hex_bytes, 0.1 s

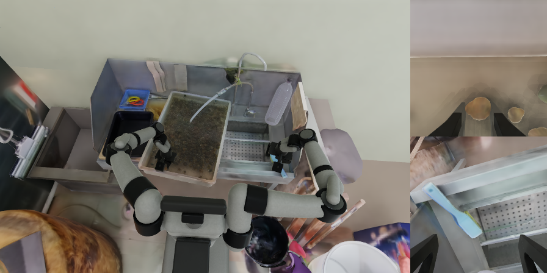R 370 1000 466, 1 100 0, -94 0 35, 70. L -186 1164 486, -7 93 -36, -98 1 22, 21. Camera 1277, 2 86 51, 100 -3 0

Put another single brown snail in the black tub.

800800800800800800391800800800800800800FFF
